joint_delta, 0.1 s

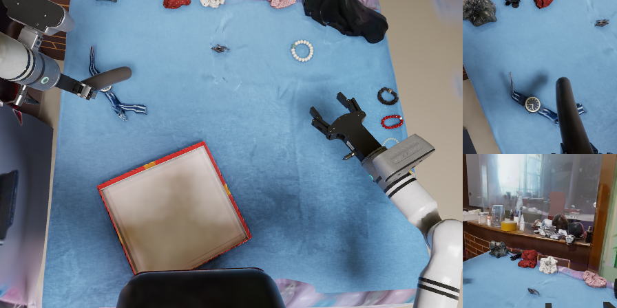R joints -12 102 -73 -95 -82 -51 107, 418 -299 215, 86 42 -29, 46 -88 7, 64. L joints -54 -87 91 68 122 94 -179, 461 199 178, 24 -21 -95, -46 -88 8, 25. Camera 142 1 851, 26 -14 -96, -4 -99 13

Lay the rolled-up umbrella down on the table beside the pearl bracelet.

R556457495559531435449500 L571502475577462474569475
